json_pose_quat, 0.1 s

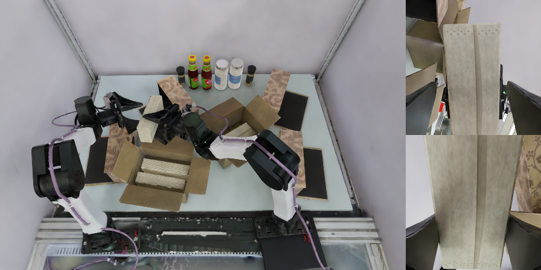R 350 142 220, 58 81 -11, -23 3 -97, 70. L 410 178 203, 40 -90 -14, 23 -5 97, 84. Camera -139 -14 951, 50 -3 -86, -8 -100 -1
{"right": {"position": [0.350, 0.142, 0.220], "rotation": [0.652, -0.684, 0.297, -0.137], "gripper": 0.070}, "left": {"position": [0.410, 0.178, 0.203], "rotation": [0.652, 0.720, 0.228, 0.073], "gripper": 0.084}}

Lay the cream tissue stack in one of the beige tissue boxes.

{"right": {"gripper": 0.060}, "left": {"position": [0.406, 0.163, 0.205], "rotation": [0.652, 0.719, 0.227, 0.075], "gripper": 0.085}}
